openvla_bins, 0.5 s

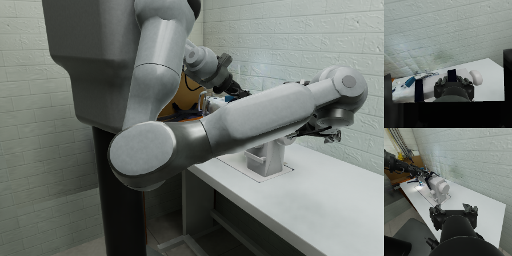R 320 34 782, 20 32 93, 97 9 -23, 89. L 239 -77 1018, 75 41 52, 37 39 -84, 40. Camera 483, 0 -95 -31

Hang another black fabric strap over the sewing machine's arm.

128 128 128 128 128 128 255 126 139 130 133 130 122 106
